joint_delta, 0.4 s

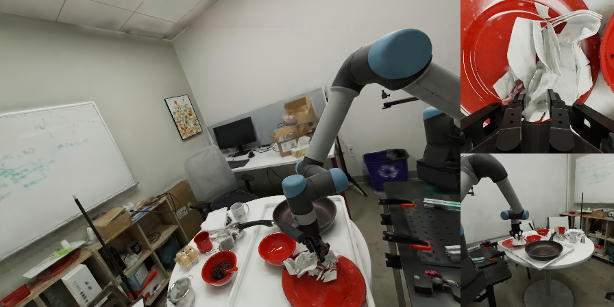R joints -182 -46 96 -140 -90 -22, 649 114 78, -1 0 -100, 35 -94 0, 26. Camera 795 666 650, 2 -98 -21, -93 6 -35

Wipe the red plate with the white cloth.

R562511476513500563474
